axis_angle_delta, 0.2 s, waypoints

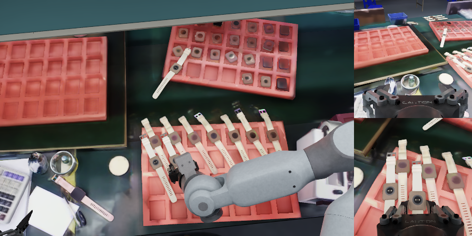R 404 8 48, 49 16 -86, 31 -95 0, 37. L 301 442 228, 75 -32 -58, -38 -92 2, 101. Camera 185 32 1042, 35 -4 -93, -11 -99 0

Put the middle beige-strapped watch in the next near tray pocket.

right position: 0.1 -0.1 -0.4; rotation: 0.02 -0.07 -1.00 0.4; gripper: 4.9
